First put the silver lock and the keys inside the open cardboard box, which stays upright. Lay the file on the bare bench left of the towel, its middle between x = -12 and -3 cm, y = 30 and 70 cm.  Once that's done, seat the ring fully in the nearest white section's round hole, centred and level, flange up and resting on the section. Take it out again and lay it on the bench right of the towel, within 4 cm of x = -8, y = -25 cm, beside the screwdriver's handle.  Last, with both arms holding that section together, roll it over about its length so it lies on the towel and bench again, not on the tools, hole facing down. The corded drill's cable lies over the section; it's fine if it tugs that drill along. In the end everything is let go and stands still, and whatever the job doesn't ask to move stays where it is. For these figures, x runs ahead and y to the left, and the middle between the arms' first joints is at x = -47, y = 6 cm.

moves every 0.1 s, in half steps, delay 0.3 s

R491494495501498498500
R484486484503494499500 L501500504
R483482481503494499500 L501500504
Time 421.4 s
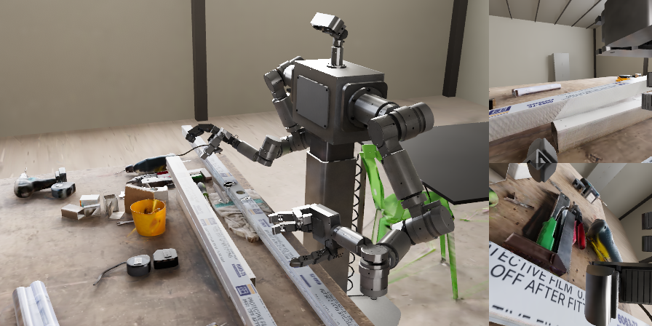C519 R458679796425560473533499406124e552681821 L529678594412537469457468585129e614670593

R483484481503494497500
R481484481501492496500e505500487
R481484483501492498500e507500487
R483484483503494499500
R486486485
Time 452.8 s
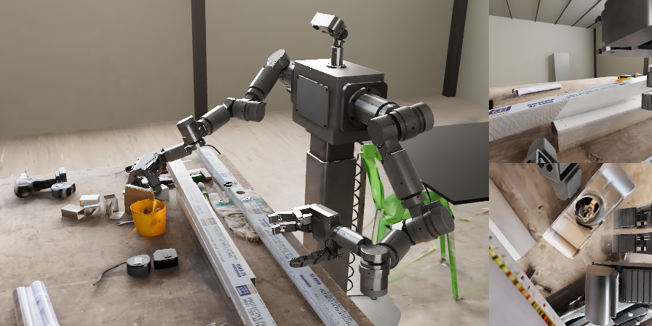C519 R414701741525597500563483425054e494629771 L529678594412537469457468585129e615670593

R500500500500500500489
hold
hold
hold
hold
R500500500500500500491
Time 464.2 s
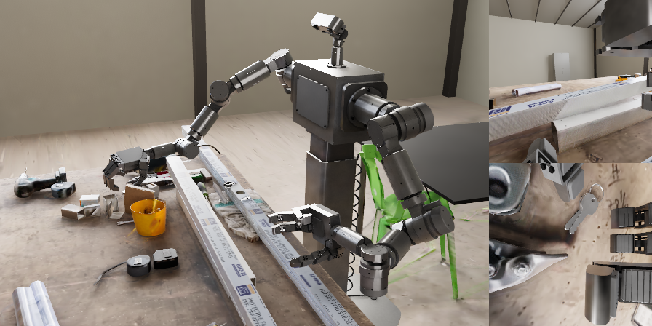C519 R384705761490599490599510503046e478627809 L529678594412537469457468585129e615670593

R500506500
R500504500
R500504500
R500504500
R499506502
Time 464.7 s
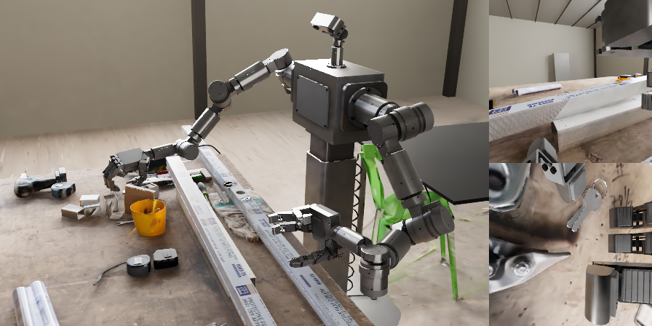C519 R384707762490599490599510503041e479630811 L529678594412537469457468585129e615670593

R497504501500498500495
R498506499500498500495
R499506502
R499506502
R497506501
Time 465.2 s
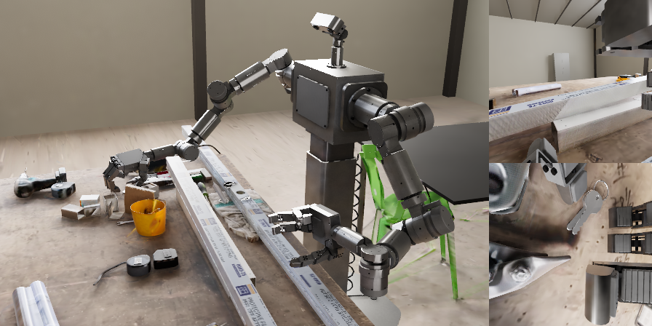C519 R384707761490599490599510503036e480632811 L529678594412537469457468585129e615670593

R498506499
R500506500500500500493
R502504501500500500493
R505508504
R503502503
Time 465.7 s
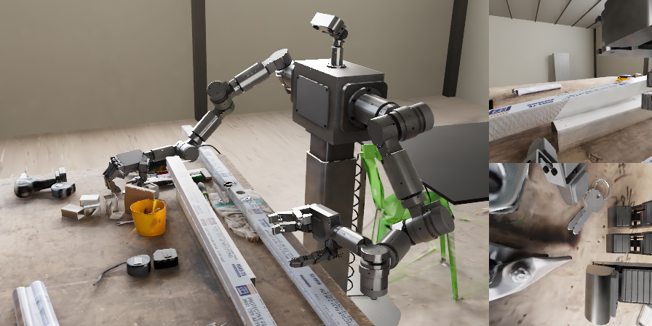C519 R384708762490599489599510502032e481633811 L529678594412537469457468585129e615670593

hold
hold
hold
hold
R500498500500508500505
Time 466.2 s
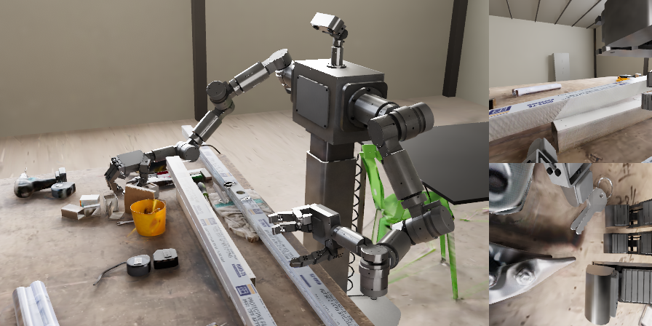C519 R384709762490599490599510502026e481633811 L529678594412537469457468585129e615670593

R500494500501518498505
R500496500499512497500
hold
hold
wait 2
R500502500
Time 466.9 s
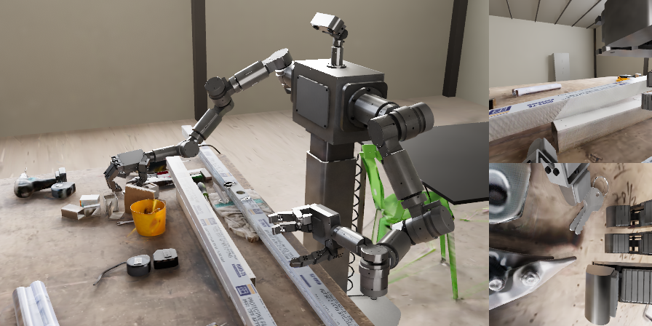C519 R384708762490599491599510494030e480631813 L529678594412537469457468585129e615670593

R501504503
R502504501
R500504500
R500504500
hold
R500504500
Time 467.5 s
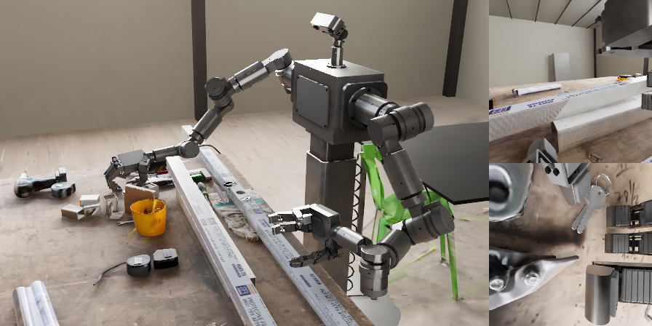C519 R384708762490599490599509494030e480631813 L529678594412537469457468585129e615670593

R499506502
R501506503
R502504501e503508503
hold
R499502502500500500490
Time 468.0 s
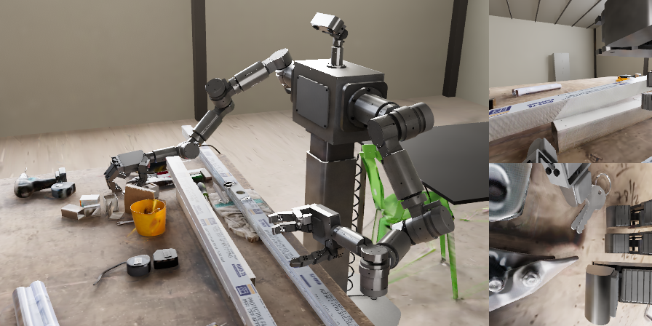C519 R384709762490599490599510494028e480632812 L529678594412537469457468585129e615670593

R499502502499500502490
hold
hold
hold
hold
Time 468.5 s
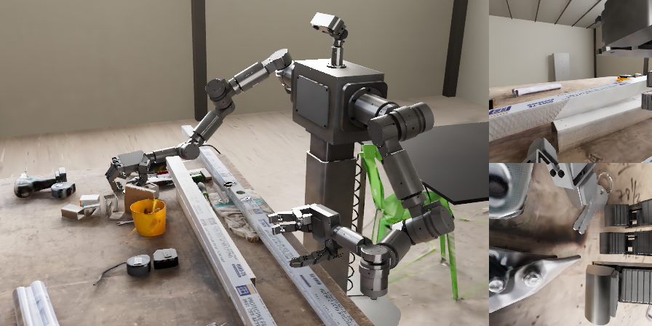C519 R384709763489599490599510494019e481633812 L529678594412537469457468585129e615670593

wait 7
R500496500
R500492500
R500492500
R500492500
R500486500
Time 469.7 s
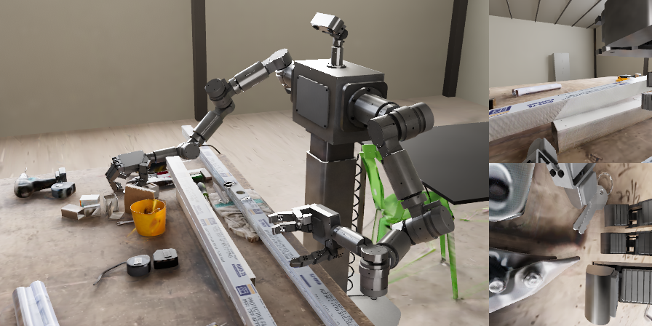C519 R384709762489599491599511495019e481633813 L529678594412537469457468585129e615670593

R500480500
R497486501
R497494501
hold
hold
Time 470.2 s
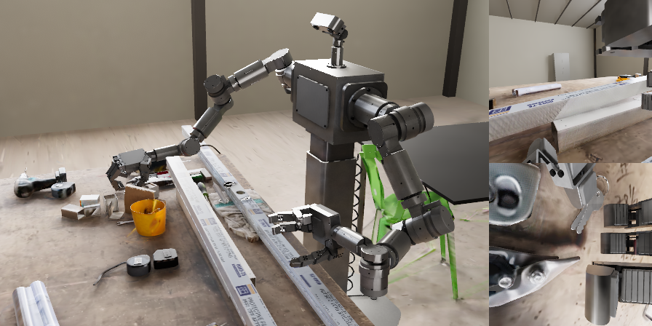C519 R386707762490599492599510495019e479630816 L529678594412537469457468585129e615670593

hold
R499502497497498497523
R498504493495498496523
R498502495498498499510
R499502496
R500506500
